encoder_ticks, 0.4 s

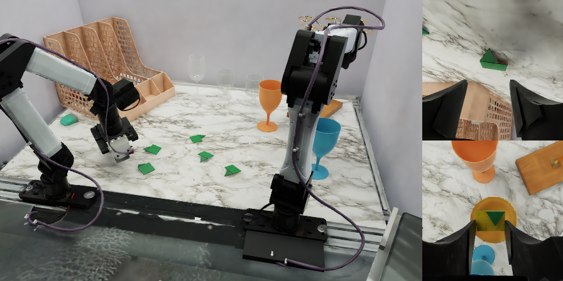R joints -19 87 79 -46 -38 -42, 375 -342 216, 62 44 -65, 57 -82 0, 39. L joints -31 74 34 -37 -11 108, 238 241 44, 28 5 -96, -65 75 -15, 61. Camera -641 -243 687, 81 16 -56, 19 -98 0
1836,3043,2945,1522,1620,1574,39,1691,2889,2434,1630,1924,3280,61

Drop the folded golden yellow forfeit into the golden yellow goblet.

1836,3043,2945,1522,1620,1574,35,1692,2890,2437,1623,1925,3278,61
